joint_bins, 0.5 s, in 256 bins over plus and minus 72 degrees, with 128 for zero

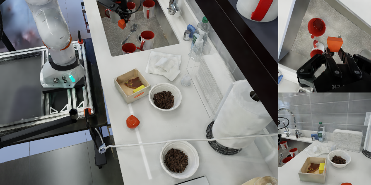R joints 12 1 26 -155 -13 161 16, 337 265 84, 11 -1 -99, -54 84 -7, 31. Camera 181 -791 942, 12 53 -84, 97 -22 0

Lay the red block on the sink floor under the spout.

161 159 111 163 97 122 171 0
